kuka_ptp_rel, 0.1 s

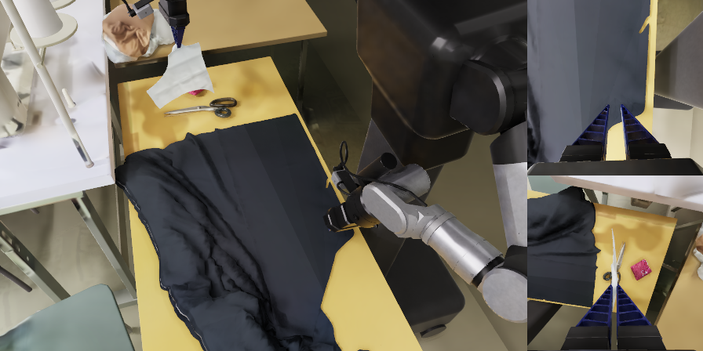R joints 73 -139 -57 -62 -129 65 -111, 429 -488 271, 14 3 -99, 21 -98 0, 9. L joints -8 49 -62 -133 14 63 104, 143 73 39, 16 -39 -90, -99 -5 -15, 23. Camera 463 556 904, -17 -62 -77, -96 27 0

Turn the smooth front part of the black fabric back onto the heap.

R: GRIP(0.0)
L: PTP_REL {A1 2.45, A2 3.30, A3 -0.36, A4 -0.20, A5 -3.48, A6 -5.99, A7 1.22}
L: GRIP(37.2)
